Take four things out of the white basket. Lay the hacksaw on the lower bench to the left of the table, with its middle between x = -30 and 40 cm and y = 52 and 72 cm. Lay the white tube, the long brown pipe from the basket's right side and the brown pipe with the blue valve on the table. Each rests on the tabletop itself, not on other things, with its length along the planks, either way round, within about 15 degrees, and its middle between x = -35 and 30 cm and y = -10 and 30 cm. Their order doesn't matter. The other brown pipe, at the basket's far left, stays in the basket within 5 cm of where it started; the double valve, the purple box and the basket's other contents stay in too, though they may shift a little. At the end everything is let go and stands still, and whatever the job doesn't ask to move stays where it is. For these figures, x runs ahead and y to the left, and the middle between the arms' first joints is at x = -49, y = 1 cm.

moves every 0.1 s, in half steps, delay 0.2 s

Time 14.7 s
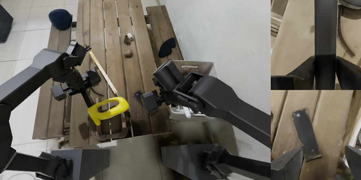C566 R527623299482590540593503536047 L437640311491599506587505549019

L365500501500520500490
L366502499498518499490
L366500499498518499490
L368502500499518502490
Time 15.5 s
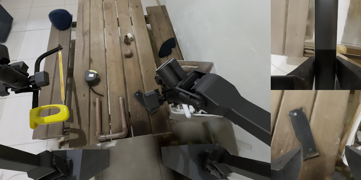C566 R528623300482591538594504535047 L385641312496600508596502527019

L405554502498512499490
L411562503500510500490
L419576501500508500490
L423582502500508500490
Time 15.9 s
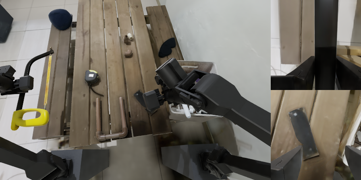C566 R528623300482591538594504535047 L364650313498600508598500518019

L435596502498506499490
L442604502
L451616503
L456624503
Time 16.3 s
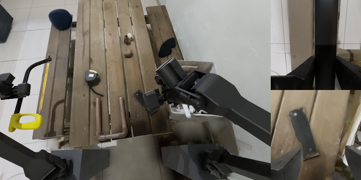C566 R528623300482591538594504535047 L350667313499600509599500514019

L460630501
L460630503
L463630503
L463630503
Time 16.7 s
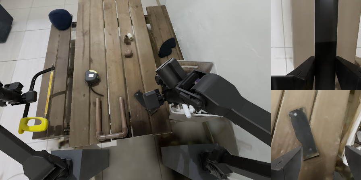C566 R528623300482590538594504535047 L343689314499600509599499514019

L467612501
L474594500
L486572500
L493558500
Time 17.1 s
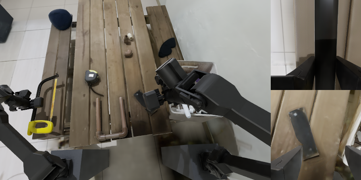C566 R528623300482590538594504535047 L335716314500600509599499514019

L501546498
L501538498
L504522498
L501508498
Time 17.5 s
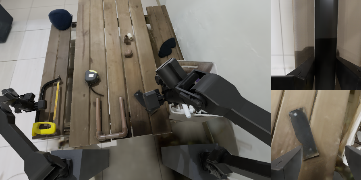C566 R528623300482590538594504535047 L334727314500600509599499514019

hold
hold
L504502498
L504502498
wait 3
L500500500500502500529
L500502500501502498529
L498500499500500500527
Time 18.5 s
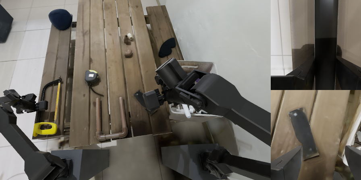C566 R528623300482590538594504535047 L334729314500600508599499514019

L501502498500500500506
L504504498
hold
hold
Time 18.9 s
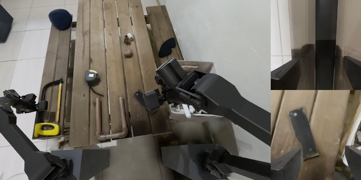C566 R528623300482590538594504535047 L334729314501600509599498513047

hold
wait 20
R509506501500502500500 L501488498
R518512502498504499500 L504478498
R539522505494508499500 L506452494
